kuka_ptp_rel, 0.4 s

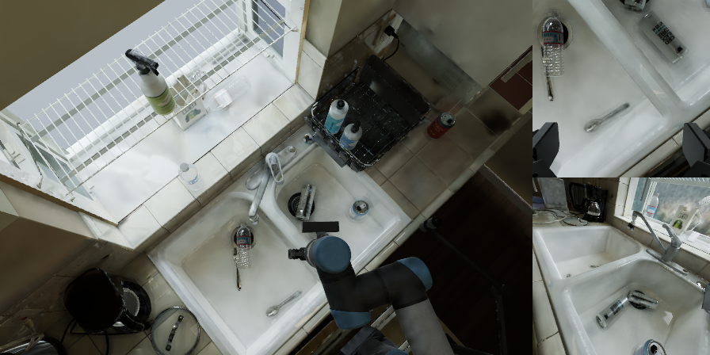R joints -203 -108 111 -99 -91 17, 406 -28 327, 9 -5 -100, -64 -77 -2, 85. Camera 416 135 1399, 22 -19 -96, -66 -75 0

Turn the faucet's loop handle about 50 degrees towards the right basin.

PTP_REL {A1 0.47, A2 12.79, A3 -6.96, A4 -11.17, A5 -1.91, A6 -1.00}
